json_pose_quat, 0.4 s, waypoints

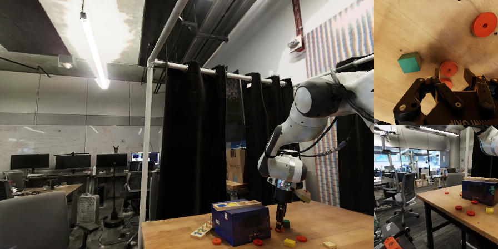R 586 -233 28, 18 11 -98, -54 84 0, 51. Camera -66 501 370, 90 -40 15, -40 -92 -3
{"arm": {"position": [0.586, -0.233, 0.028], "rotation": [0.101, -0.282, 0.953, 0.030], "gripper": 0.051}}

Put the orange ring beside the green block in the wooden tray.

{"arm": {"position": [0.588, -0.234, 0.016], "rotation": [0.100, -0.282, 0.954, 0.030], "gripper": 0.050}}
